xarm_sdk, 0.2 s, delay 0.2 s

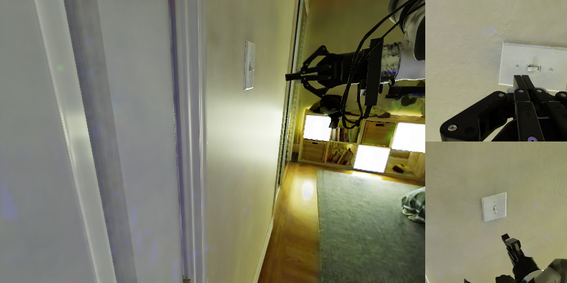R 642 -37 318, 91 40 -15, 11 13 99, 0. Camera 411 533 326, 63 -71 -31, -75 -66 0
arm.set_servo_cartesian([642.4, -36.9, 318.4, 98.8, 4.0, 114.3])
arm.set_gripper_position(0)

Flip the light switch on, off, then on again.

arm.set_servo_cartesian([666.1, -35.1, 320.5, 90.3, 0.2, 107.9])
arm.set_gripper_position(1)
